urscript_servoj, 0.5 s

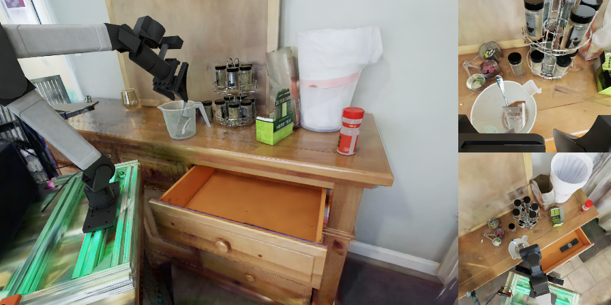R joints 32 69 68 -40 -4 -3, 272 178 163, 61 46 -65, 60 -80 0, 60. Camera 207 -587 340, 25 85 -47, 95 -32 -7
servoj([0.5513, 1.2010, 1.1882, -0.6989, -0.0713, -0.0596])
rq_move(50)

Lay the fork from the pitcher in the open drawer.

servoj([0.6774, 1.2899, 1.2023, -0.6130, -0.1110, -0.0956])
rq_move(48)
